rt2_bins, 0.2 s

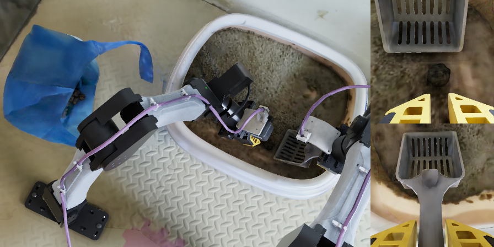R 350 -267 146, 6 12 -99, 99 -9 5, 21. L 352 -119 34, -7 -80 -60, -100 9 1, 11. Camera 39 -65 1136, 24 11 -97, 41 -91 0

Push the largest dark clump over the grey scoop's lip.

0 127 129 125 128 128 128 255 128 128 125 128 128 128 225
